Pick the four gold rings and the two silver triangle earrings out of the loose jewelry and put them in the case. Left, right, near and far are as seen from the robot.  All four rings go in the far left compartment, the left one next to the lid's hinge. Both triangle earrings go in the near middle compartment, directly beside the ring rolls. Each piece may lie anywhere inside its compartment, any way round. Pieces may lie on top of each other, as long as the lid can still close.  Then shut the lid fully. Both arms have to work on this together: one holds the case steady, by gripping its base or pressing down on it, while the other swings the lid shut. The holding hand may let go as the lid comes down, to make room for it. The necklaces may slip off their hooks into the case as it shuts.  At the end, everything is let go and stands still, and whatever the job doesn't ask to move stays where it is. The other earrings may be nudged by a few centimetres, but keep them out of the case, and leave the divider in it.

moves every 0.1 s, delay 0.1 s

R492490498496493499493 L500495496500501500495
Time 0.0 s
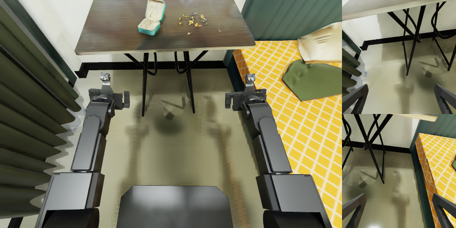C560 R575628352509552585599483500099e581607234 L442629354495552585599511499099e434607236

R484483495492487498493 L500489494500502499495
R484467498494484496487 L500481490500503498488
R482462501495483496492 L496478488500503499491
R479462501495482496488 L492472486501504500484
R479465499494482496492 L493470484501504499489
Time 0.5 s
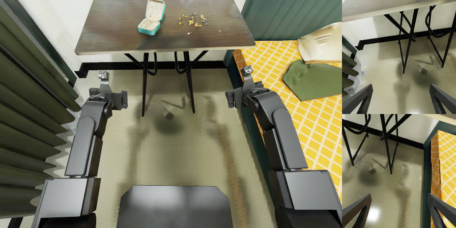C560 R567621349492565576595482526082e588604237 L445624350501555584599509493083e432607233

R480466498493483496487 L493468483501504499484
R480466499493483496492 L494468484501505498490
R479467499494483496488 L494468484501505499483
R480469498493483496492 L493468483501504500489
R480470497492482496488 L495468483501504499483
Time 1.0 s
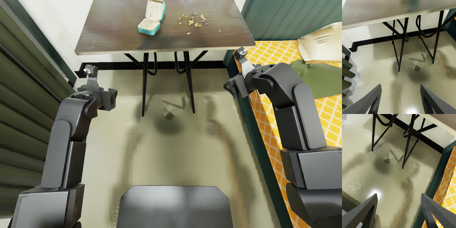C560 R557606347475577558581484556062e596597250 L444611342511557582599504484055e426605228

R480470498493483496492 L496468483501505499490
R482472499492484496488e522467538 L495470485501504499485
R481475497491483496492e524462539 L494472485501504500491
R491481498492485492488 L496477488501503500487
R490485500493489496492 L495483491501502500493
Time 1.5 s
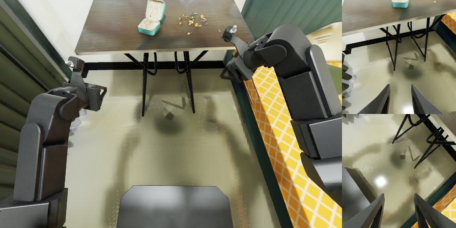C560 R546590344463585537559490580042e603584267 L444598334520557580597501475030e420603225

R491492498493491496495e520461525 L497487493
R498496499495494496500e517468518 L496492495500501501500
R501497500496495496494 L497493496
R497499498496496498494 L496494497
R496499499496496498500e508478512 L497494497500500499500
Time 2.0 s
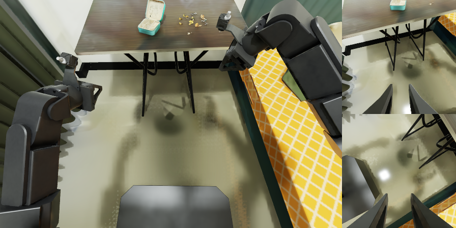C560 R542584343462589525547495588032e610569277 L444594331522557579596501473024e417602225

R496497499496496498500e510474513 L497495497
R503497501497498496500 L496495498501501500500
R501498500497498498500 L496495498
R497501498496497498500e506479509 L495496498
R499501500497499499500e506480508 L497497498
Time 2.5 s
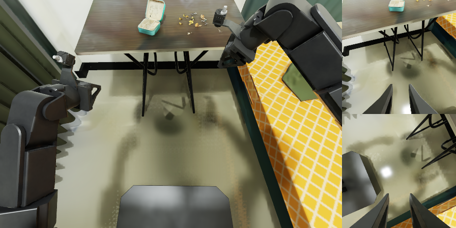C560 R539582342461590519540498592030e612562282 L444593331523557579596500472024e417602225

R507501503499501497500 L497497499
R506505501 L497498499
R503505500 L497498499
R503505500 L497498499
R503505500 L498499499
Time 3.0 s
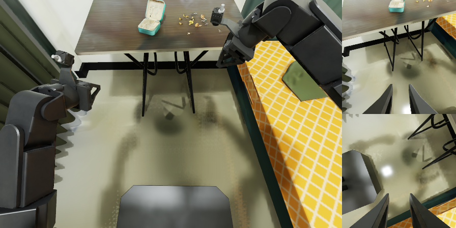C560 R538581343462591518538498592030e613557284 L443592330523557579596500472024e416601224

R502504500
R502503499
R501502499
R501502499
R500502499
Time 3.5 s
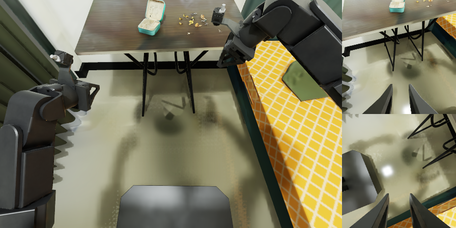C560 R539581343462591518540499592030e614557284 L443592330523557579596500472024e416601224

R500502499
R500502499
R500502499
R500502499
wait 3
B505501501
B509502501
B514504500
B518505500
B519506500
B520506500
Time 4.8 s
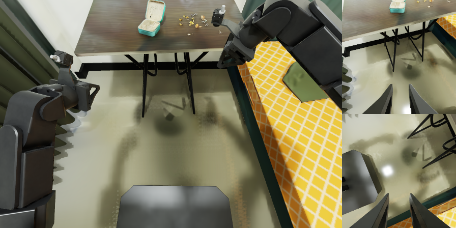C560 R539582342462591517538499592030e615558284 L443593328522557579596500473024e418602221

B520506500
B520506500
B519506500
B519506500
B519506500
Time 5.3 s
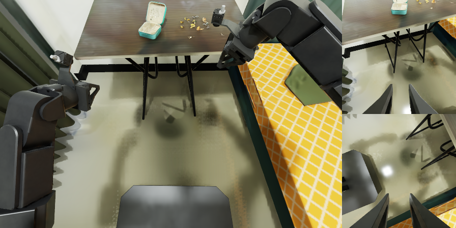C560 R537581343462591517538499593030e613557285 L441591329522557579596500473024e416601222

B519506500
B520507500
B520507500
B520507500
B520506500
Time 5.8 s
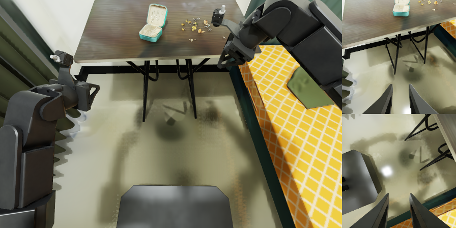C560 R535580344462591517538499592030e611556286 L439591330522557579596500473024e414600223

B519506500
B519506500
B519506500
B519506500
B520506500
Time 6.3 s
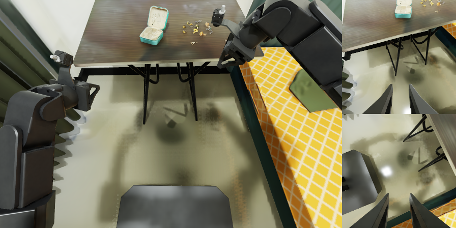C560 R535584342462591517539499592030e609560283 L438594329523557579596500472024e412604223

B520506500
B520507500
B520507500
B519507500
B519506500
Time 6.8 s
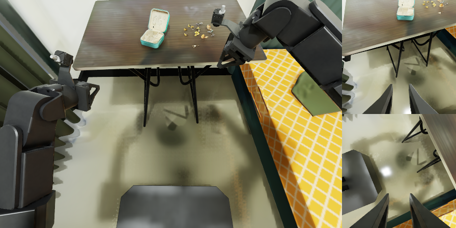C560 R538581342462591517538499592030e613557284 L441592328522557579596500473024e416601222

B519506500
B519506500
B520506500
B520506500
B520506500
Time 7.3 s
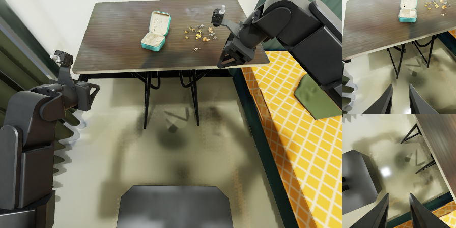C560 R536583344462591516537499593030e612558286 L440593328521557580597500474024e416602222

B520507500
B519507500
B519507500
B519506500
B519506500
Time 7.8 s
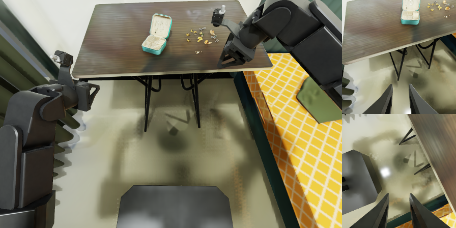C560 R539582342462591517538499592030e615558283 L443592328522557579596500473024e417602221

B520506500
B520506500
B520506500
B520506500
B519506500
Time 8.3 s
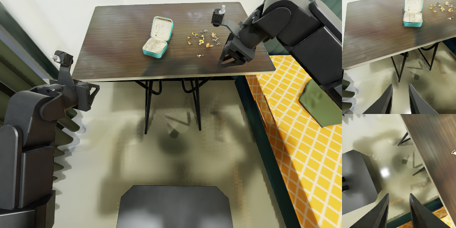C560 R542580340462591517540499592030e616555280 L445590327523557579596500472024e418600221

B519507500
B519507500
B519507500
B520506500
B520506500
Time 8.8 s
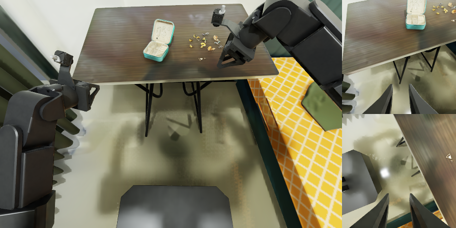C560 R539582341462591517538499592030e614557283 L443592327522557579596500473024e417602221

B520506500
B520506500
B519506500
B519507500
B519507500
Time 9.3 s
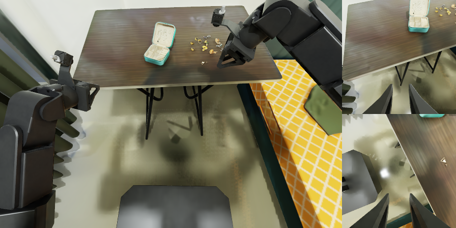C560 R537582343462591517538499592030e613557285 L441592329522557579596500473024e416602223

B519507500
B520506500
B520506500
B520506500
B520506500
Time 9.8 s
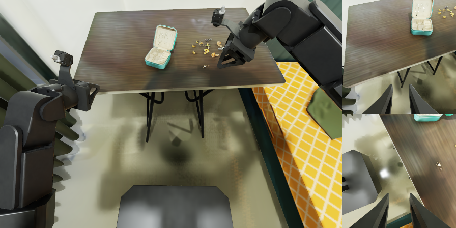C560 R537582342462591517538499592030e612557284 L441592328522557579596500473024e416601221

B519506500
B519506500
B519506500
B519507500
B520507500
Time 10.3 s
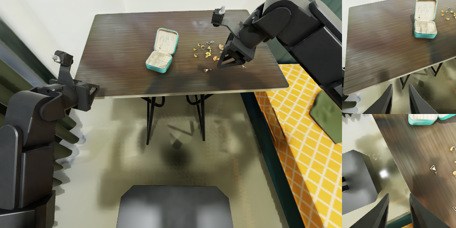C560 R536581341462591517539499592030e611557282 L440591328523557579596500473024e413601222

B520507500
B520506500
B520506500
B520506500
B519506500
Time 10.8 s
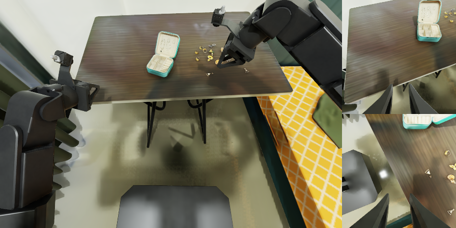C559 R542579342462591517539499592030e617554283 L446589329523557579596500472024e420598222

B519506500
B519506500
B519506500
B520507500
B520507500
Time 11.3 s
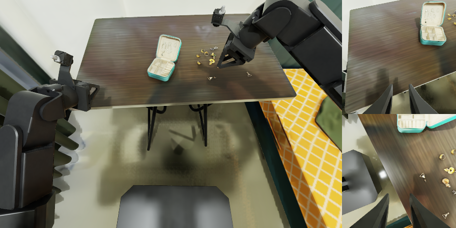C560 R536579346462591517539499592030e612555288 L440590332522557579596500473024e414599226

B520507500
B520507500
B520506500
B519506500
B519506500
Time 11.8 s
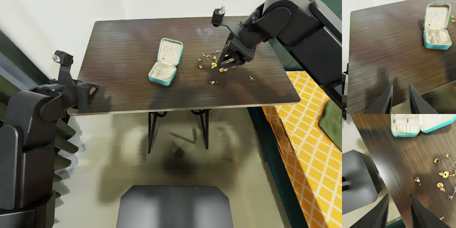C560 R538581343462591517538499592030e613557285 L442591329522557579596500473024e416601223

B519506500
B519506500
B520506500
B520506500
B520507500
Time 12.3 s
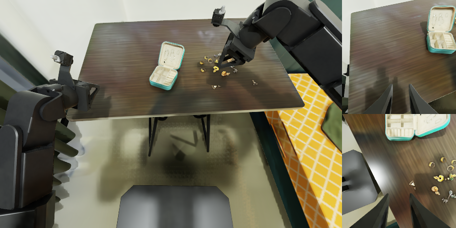C559 R539582345462591516537499593030e614558287 L443593330521557579597500474024e418602224

B520507500
B519507500
B519506500
B519506500
B519506500
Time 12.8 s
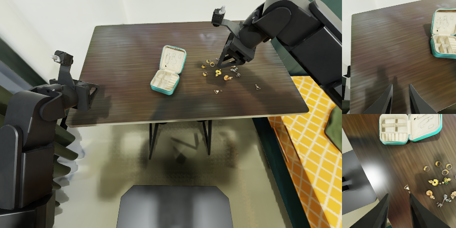C560 R539579341462591517538499592030e614554283 L443589327522557579596500473024e417599221

B520506500
B520506500
B520506500
B520507500
B519507500
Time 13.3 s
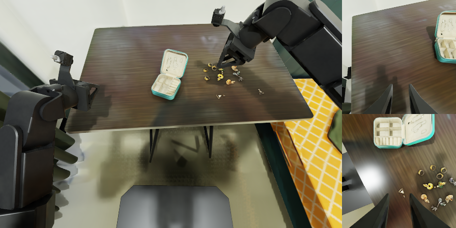C559 R535583339462591517538499592030e610559281 L439593325522557579596500473024e413603219

B519507500
B519506500
B519506500
B520506500
B520506500
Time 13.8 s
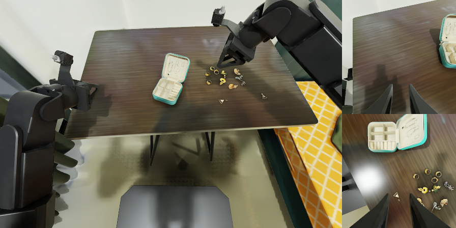C560 R537582341462591517538499592030e613557283 L441592327522557579596500473024e416601221

B520506500
B520506500
B520507500
B519507500
B519507500
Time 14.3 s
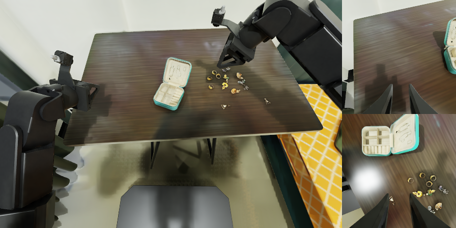C559 R541580347462591517538499593030e616555289 L445590332522557579596500473024e419600226

B519506500
B519506500
B515505500
B510504500
B505503500
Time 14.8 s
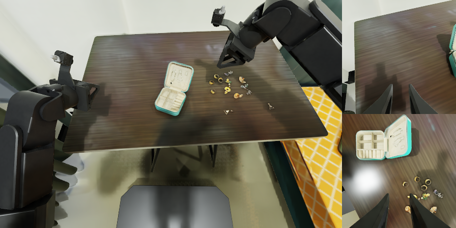C560 R537582343462591517538499592030e612557285 L441592329522557579596500473024e416601223

hold
hold
hold
R502508501500493496509
R503516502500486492509
R506523506499486490506e497477516
